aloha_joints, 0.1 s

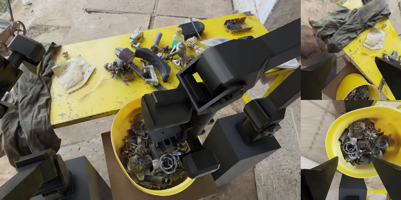R joints 93 77 61 -62 0 0, -15 -21 126, -1 19 -98, 100 6 0, 70. L joints 3 56 61 -75 0 -47, 192 289 194, 35 2 -94, 72 -65 26, 85. Camera -171 89 592, 52 -16 -84, -28 -96 1
[0.048, 0.969, 1.060, -1.305, -0.002, -0.824, 0.99, 1.624, 1.348, 1.057, -1.084, 0.000, -0.004, 0.82]

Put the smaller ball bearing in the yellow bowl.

[0.048, 0.969, 1.060, -1.305, -0.002, -0.824, 1.00, 1.462, 1.141, 1.033, -1.226, 0.015, 0.048, 0.95]
